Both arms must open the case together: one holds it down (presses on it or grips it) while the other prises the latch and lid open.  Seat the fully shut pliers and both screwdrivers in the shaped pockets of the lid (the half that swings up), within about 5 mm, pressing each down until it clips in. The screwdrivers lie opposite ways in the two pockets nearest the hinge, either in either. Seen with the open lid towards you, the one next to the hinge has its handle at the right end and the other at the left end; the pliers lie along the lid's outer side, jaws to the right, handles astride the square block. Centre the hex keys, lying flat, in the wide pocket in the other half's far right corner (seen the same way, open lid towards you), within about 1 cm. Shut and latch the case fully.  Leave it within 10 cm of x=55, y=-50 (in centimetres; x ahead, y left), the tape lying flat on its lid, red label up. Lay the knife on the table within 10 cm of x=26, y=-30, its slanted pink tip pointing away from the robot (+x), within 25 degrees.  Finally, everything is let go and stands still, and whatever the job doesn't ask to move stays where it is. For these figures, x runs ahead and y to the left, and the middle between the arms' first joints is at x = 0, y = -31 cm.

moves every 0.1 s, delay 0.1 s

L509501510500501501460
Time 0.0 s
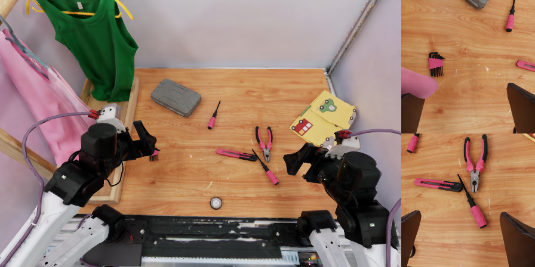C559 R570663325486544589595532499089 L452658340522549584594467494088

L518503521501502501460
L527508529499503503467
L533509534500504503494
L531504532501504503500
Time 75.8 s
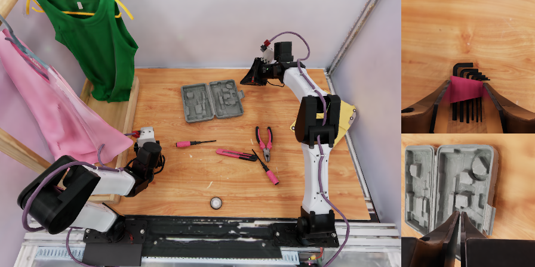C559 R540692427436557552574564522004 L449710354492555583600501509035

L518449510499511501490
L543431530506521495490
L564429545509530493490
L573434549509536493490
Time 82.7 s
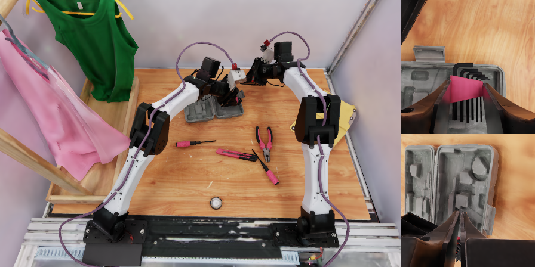C559 R540692427436557552574564522004 L535699407584552514517500401035

L500512496
L501498501
L501493503
L500493502
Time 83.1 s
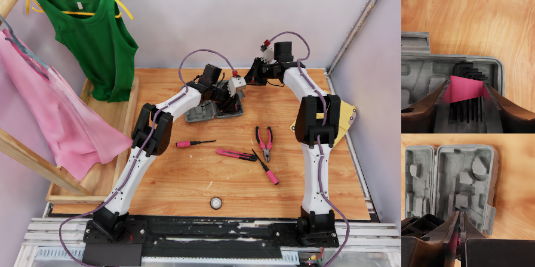C559 R540692427436557552574564522004 L535706405583555512517497401035

L500494502
L500494502
L500495501
L500495501
L500495501
L499495501
L500495501
L500495501
L499496501
L499496501
L500496501
L500496501
L500496501
L499495500500500500514
L499495500500500500507
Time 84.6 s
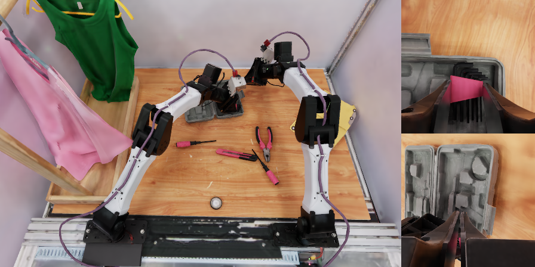C559 R540692427436557552574564522004 L535705405583555513517497401035

L498486496497500501506
L496477493495500503500
L498460496498500501500
L502442503502500499500
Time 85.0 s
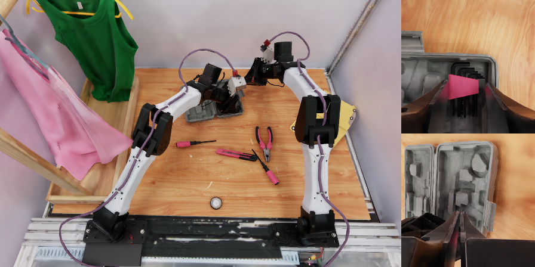C559 R540692427436557552574564522004 L535704405582556512517496402041

L491446509502496499500
L479454513500491501500
R500500483503492494540 L464477517498486502500
R500501466505483487540 L452492524498482503500
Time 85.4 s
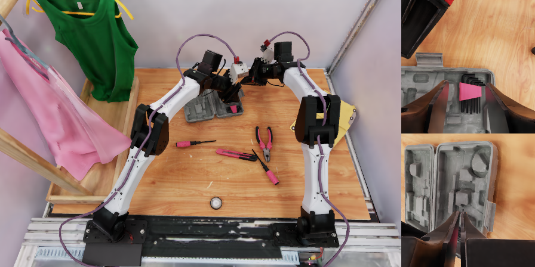C559 R540692427436557552574563522010 L535688408584552516519500402041

R498497446507474482530 L447505523497483504500
R494485433509468479500 L451510521497485504500
R492476429513465479500 L469507514498490502500
R492475428514465478500 L485503507499494502500
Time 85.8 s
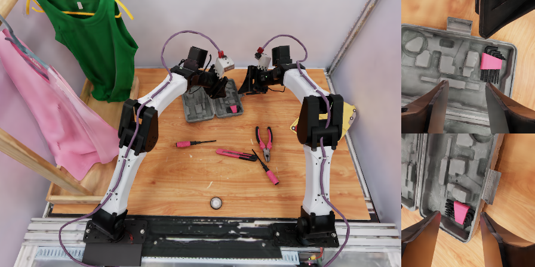C559 R540694414436565540576552538046 L520689413578556526534497406041

R495485427513465477500 L495499502
R498497427511466476500 L498496501
R499504429511467475500 L498496501
R500506431511467475500 L498497500
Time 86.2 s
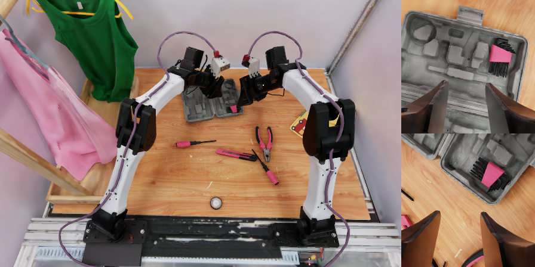C559 R537688394438573528567531568046 L518690415577557529537497407041

R501509431511468476500 L498497500
R501512432510469476500 L499498499
R501520434510471477500
R500527439509472479500 L500502499
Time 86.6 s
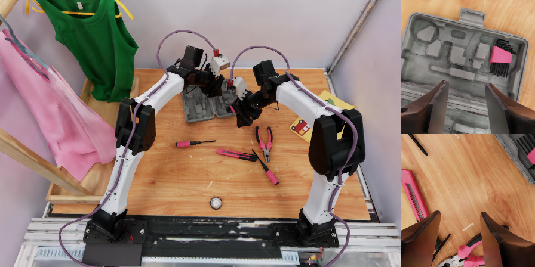C559 R534691374447583517547512588046 L517688415577557530538498407041

R500529445506477483500 L500504499
R500527452504481487500 L500504499
R502516471503488492500 L500504499
R504507487504493495500 L500504499
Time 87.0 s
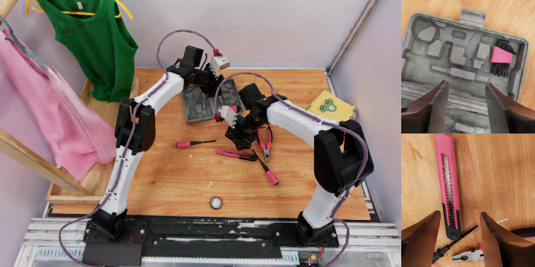C559 R532699356458590507526505597046 L517688415577557530538498408041

R505500499504497498500 L500503499
R505499500503499499500 L500503499
R505499497 L500503499
R505499496 L500503499
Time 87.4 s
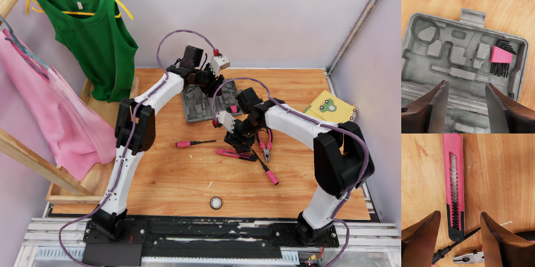C559 R531700355459591508523502597046 L517688415577557530538498408041

R505500496 L500503499
R504500498 L500503499
R502502499 L500503499
R502502500 L500503499
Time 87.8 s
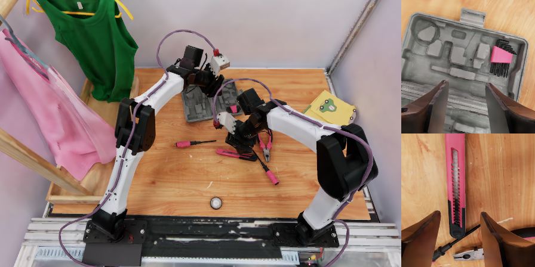C559 R532700354459591509522500598046 L517688415577557530538498408041

L500503499
L500503500
L500502500
L500502500
L500502500
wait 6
R495503500
R490505500501500500500
R487507501
R484509500501499500500
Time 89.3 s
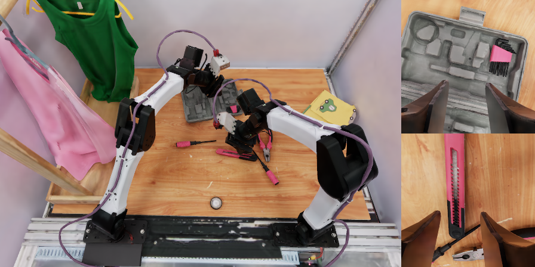C559 R532700354459591509521500598046 L517688415576557530538498408041

R486516500
R491521501500500500500
R495524502
R496521501
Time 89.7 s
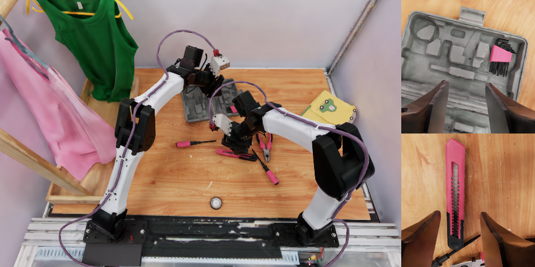C559 R529702355458590510519498598046 L517688415576557530538498408041

R497516502
R498514500499501500500
R500514498498501499500
R501515496497501498500
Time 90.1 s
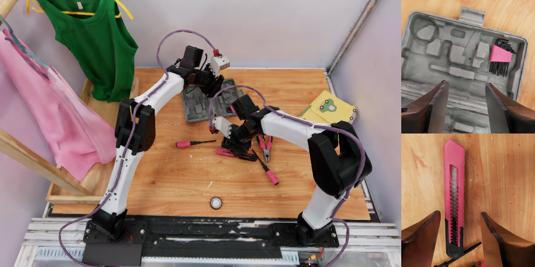C559 R529706355458590511519497598046 L517688415576557530538498408041

R502515496496501498500
R502513496497501498500
R501511497497501499500
R501509498
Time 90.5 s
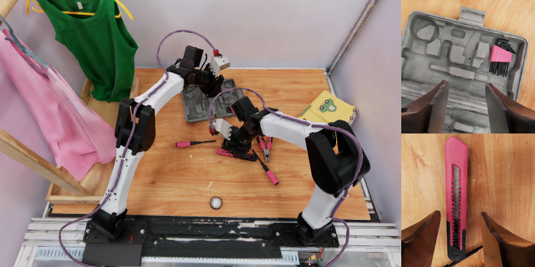C559 R529708354459591509519499598046 L517688415576557530538498408041

R500507499
R500507499
R500507499
R500506499
R500504499
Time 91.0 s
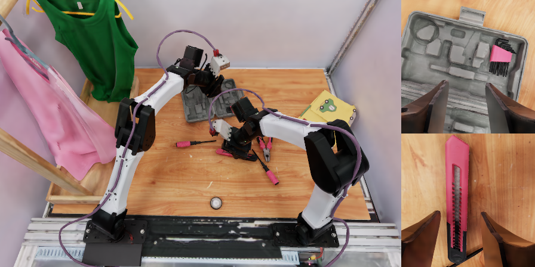C559 R530709354460591508519500598046 L517688415576557530538498408041

hold
hold
hold
R499503502
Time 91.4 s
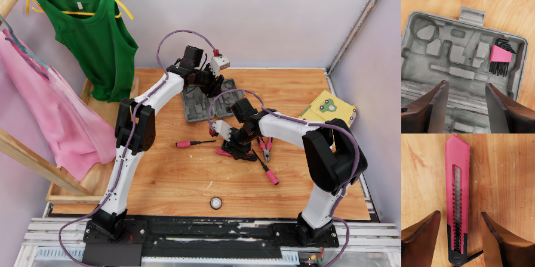C559 R530710353460591508520500598046 L517688415576557530538498408041

R498506503502500501500
R499510501501500500500
R500511499
R501508499499500500460
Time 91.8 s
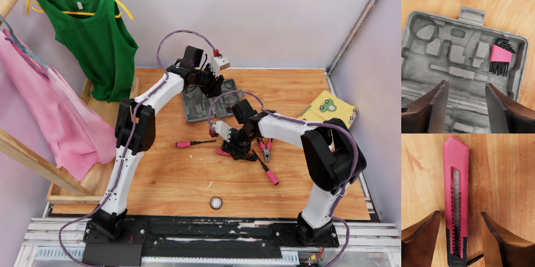C559 R529712354460591508520500598046 L517689415576557530538497408041

R500505500500500500460
R501505498499500499466
R501505496498500499477
R502505497498500499477
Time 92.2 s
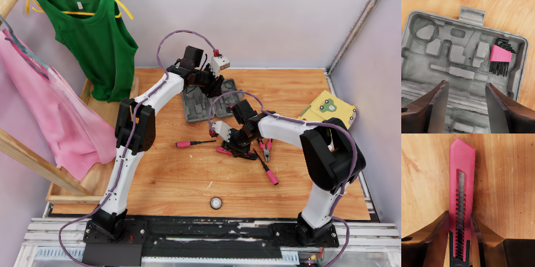C559 R529712354459591509520499598024 L517689415576557530538497408041

R502505497498500499477
R502505497
R501505497
R501505497
R501505497
R505490490495500497490
R509476483492500496490
R504458489495502497490
R496440500501504500490
R485434507505527502490
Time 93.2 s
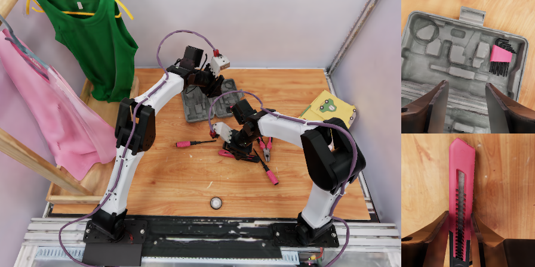C559 R531710351463593503522506597024 L517689415576557530538498408041

R479435506507550501490
R475449496505560500490
R473462493504563500490
R472471495506562502490
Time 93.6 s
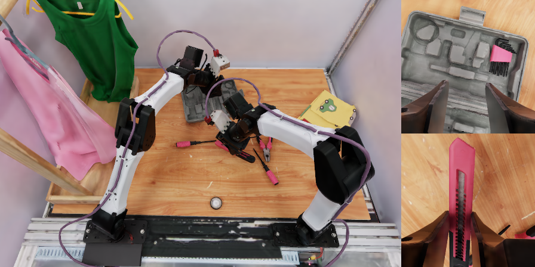C559 R525698349469593517555503584024 L517689415576557530538498408041

R472474498508562502490
R472476497509561502490
R473479496508560501490
R471489496507554501490
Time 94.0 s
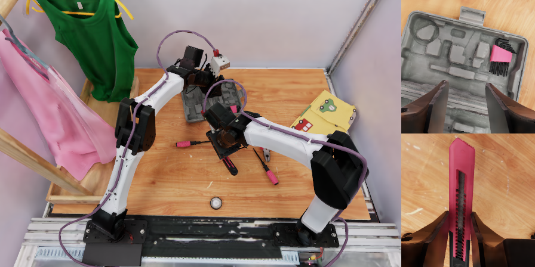C559 R515695344484593532589500545024 L517689415576557530538498408041

R470496496506547501490
R474508501506533502490
R478514506508522503490
R488521509508513502490
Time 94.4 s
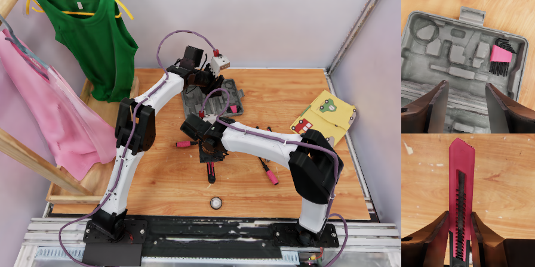C559 R505699339498593536600499508024 L517689415576557530538498408041

R493526511508508502490
R500526506506504499490
R504523503505502497490
R502508505505501498490
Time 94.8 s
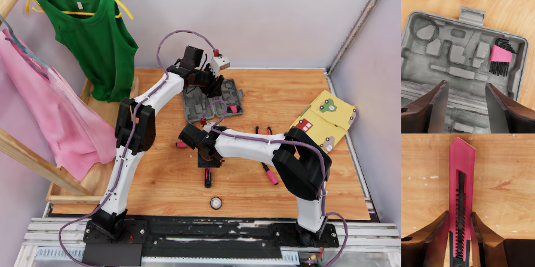C559 R504710339501593536600499500024 L517689415576557530538498408041

R499498507506501500490
R499495506505500500490
R500495505505500499490
R500495505505500499490
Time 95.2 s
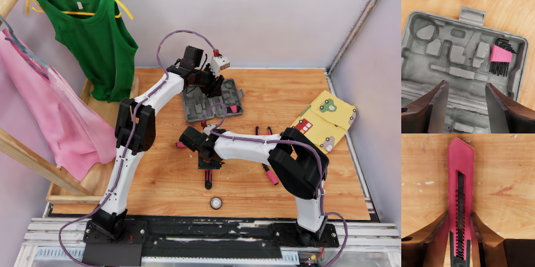C559 R504712339501593537600499499024 L517689415576557530538498408041

R501495504504500499490
R501494504504500498490
R500494503503500499490
R500495502
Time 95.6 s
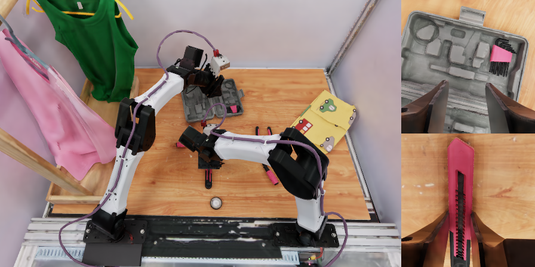C559 R504712340502592539600498499024 L517689415576557530538498408041

R500495502
R499495501
R499496501
R499496501
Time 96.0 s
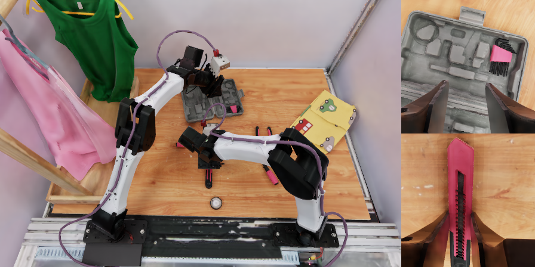C559 R505712340503591540600497499024 L517689415576557530538498408041

R499496500
R499496500
R499496501
R499496500
R499496501
R498496501
R498496501
R498496501
R498496501
R498497501
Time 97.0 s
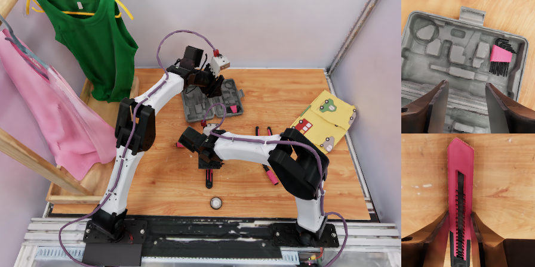C559 R505712340503591540600497499024 L517689415576557530538498408041

R498499501
hold
hold
hold
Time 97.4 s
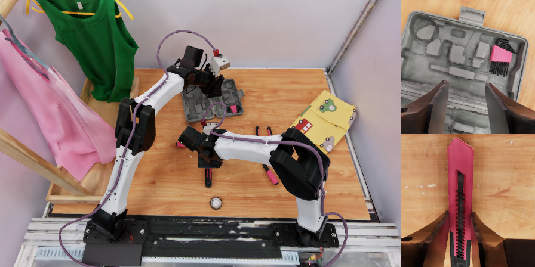C559 R504711341502591541600498499024 L517689415576557530538498408041

R500502499
R501501499500500499516 L492497504501496499500
R502500498499500499515 L483495509503492498500
R506485495498500497515 L464494510502486499500
R510471492497500495500 L448481512504480499500
R503455499499496498507 L430462518507474499500
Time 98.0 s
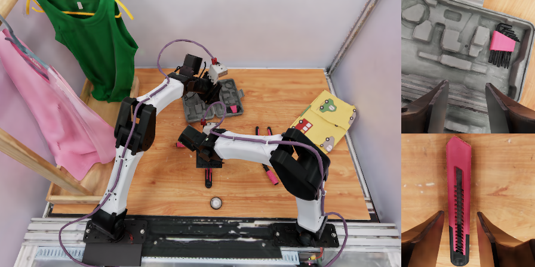C559 R505709340504592540600496499038 L513699412574561529542492409041

R495446505502492502506 L421449523511471499500
R483451513508475509500 L420449523511471499500
R474460517512460513500 L420460519509471500500
R474473518514452514500 L430472512506475501500
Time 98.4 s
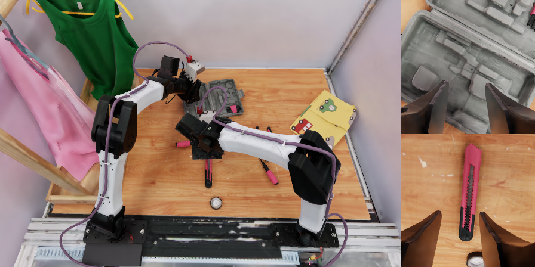C559 R501693343494589545600502509044 L490694414564561546562494422041

R473481520515451515500 L438481507503479502500
R475490520515452515500 L461480506504486501500
R474493519515451515500 L478477506505491501500
R474495516515451516500 L490475506506495500500
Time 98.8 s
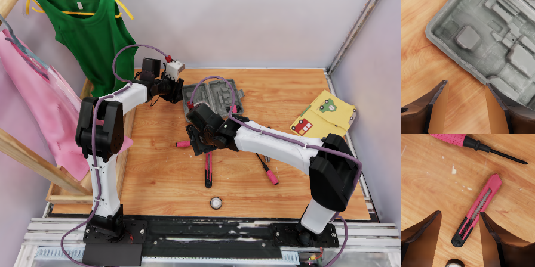C559 R497687348464582545586511549044 L474695415554563556575494434041

R473494515516450517500 L494474505506496500500
R474495514516450519500 L495474505506496500500
R475496513517450519500 L495475505506496500500
R476507511516450518500 L495476505505497500500
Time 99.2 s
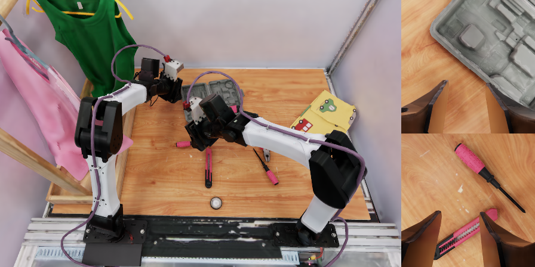C559 R493685354438571534558513581044 L473694415553563557576495435041

R478520509514450517500 L497483504504498500500
R478531509513451516500 L498494502
R478530512514452518500 L498503501
R480527517512461517500 L499506500
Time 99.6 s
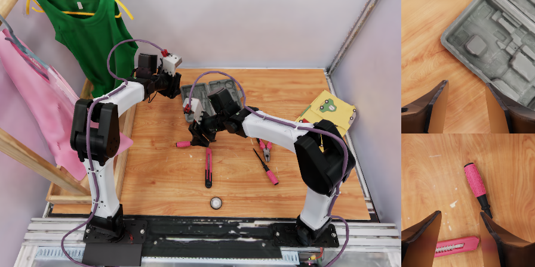C559 R489693360420559507515508599044 L472687417552559562577498437041

R483527519509470515500 L499506500
R488520511505479511500 L500505500
R493514502502486508500 L500505500
R496508495499490506500 L500505500
